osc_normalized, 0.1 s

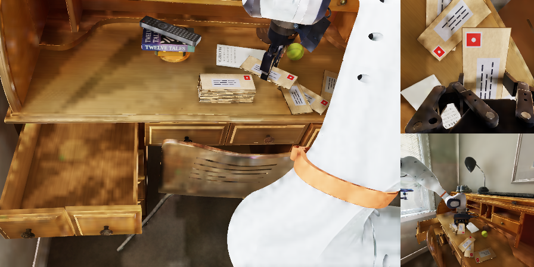R 585 -277 91, 0 0 -100, -65 76 0, 69. Camera -70 233 713, 58 -29 -76, -32 -94 11

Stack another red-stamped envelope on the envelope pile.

[0.014, 0.075, 0.003, -0.002, -0.001, 0.121, 0.09]
